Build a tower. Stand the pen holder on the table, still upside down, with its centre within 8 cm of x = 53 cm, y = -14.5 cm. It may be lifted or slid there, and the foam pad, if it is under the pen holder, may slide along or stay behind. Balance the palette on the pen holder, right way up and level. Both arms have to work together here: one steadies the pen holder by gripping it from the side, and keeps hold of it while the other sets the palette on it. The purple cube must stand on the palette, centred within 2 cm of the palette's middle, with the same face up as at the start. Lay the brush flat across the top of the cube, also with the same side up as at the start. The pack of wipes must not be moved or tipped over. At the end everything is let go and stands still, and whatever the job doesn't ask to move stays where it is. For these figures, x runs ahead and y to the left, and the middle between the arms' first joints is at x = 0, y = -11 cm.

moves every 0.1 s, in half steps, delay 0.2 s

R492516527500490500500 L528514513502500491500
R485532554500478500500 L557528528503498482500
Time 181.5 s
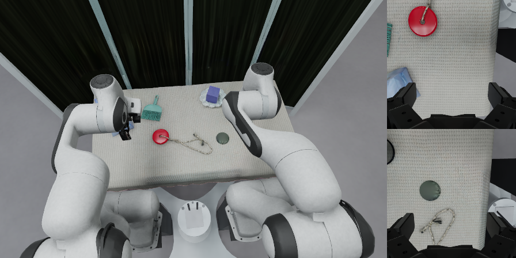C563 R546718368499600498509498400085e558632253 L422716360497600502508502400085e433633241

R475554589500466500500 L593548545504498471500
R467570613498456499500 L617566558502498464500
R465580629496452499500 L627578564502498461500
R466586638494450498500 L629584565500498460500
R468586642494450498500 L628584566501498458500
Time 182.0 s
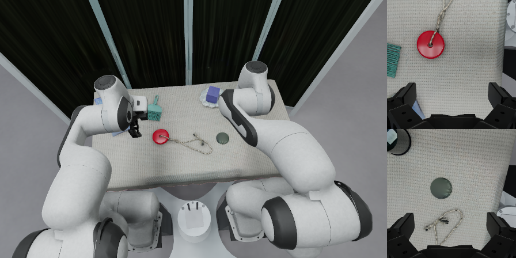C563 R543723379498600501525502403085e557629264 L435721366511599506509505401085e431631245

R469586644495448496500 L625582567501498458500
R469586644497448498500 L622580567501498458500
R467584643497448498500 L621580569503498460500
R467584643497448498500 L623578573502498461500
R467584643497448498500 L622578577503500462500
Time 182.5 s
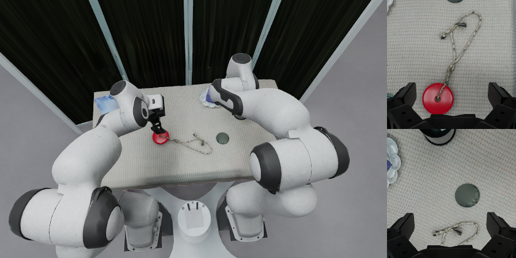C563 R536737402499600500554501416085e553626295 L460733377538592509513504401085e427626264

R464586643498448499500 L623578580503500462500
R463586645498450499500 L622582584505500464500
R462588644498450499500 L621584586505498464500
R459588644500450500500 L621586586505498464500
R461586638500450500500 L623586586507498465500
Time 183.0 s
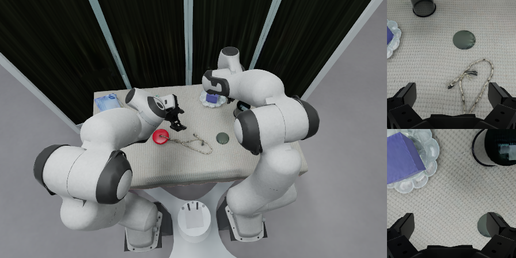C563 R531749423500600500576500435085e548632319 L482743386560579511515503401085e431625285

R464582633500454500500 L627584584505500464500
R473570615500460500500 L632584584506500462500
R481558598498468499500 L635584584506500462500
R491540566497478500500 L635586584507500460500
R498524539496488499500 L633586583506500459500
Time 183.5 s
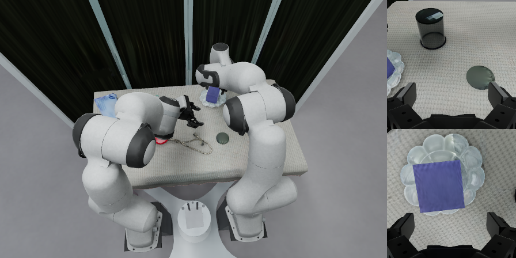C563 R523764447499600502592501461085e543646341 L507756400579560515518502402085e443634311

R501512518496492499500 L632586584506498459500
R504506508496496499500 L631584586507498458500
R503504502496496499500 L625580584507496460500
R504506498494496498500 L619578582507496460500
R503506500 L600566570507496468500
